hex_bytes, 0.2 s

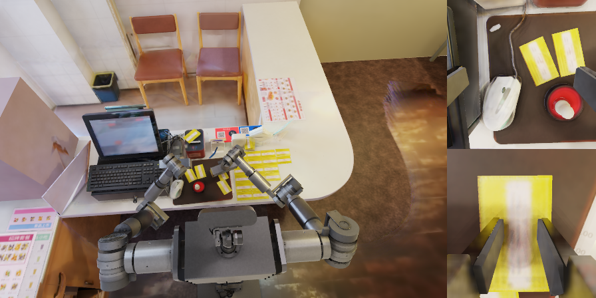R -31 1371 658, -11 96 26, 92 0 39, 24. L -262 1235 622, -2 94 34, 100 0 6, 80. Camera 1390, -1 86 51, 100 2 0

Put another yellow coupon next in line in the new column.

8108017B6800800800B8F800800800800800800002
